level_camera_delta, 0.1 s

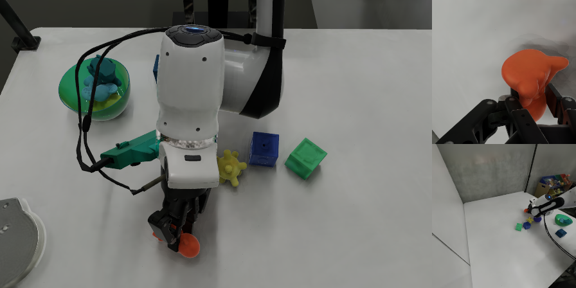R -61 513 76, -11 81 -57, 53 53 66, 36. Camera 556, 0 89 46, 100 0 0

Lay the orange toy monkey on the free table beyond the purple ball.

R497505496498500500464
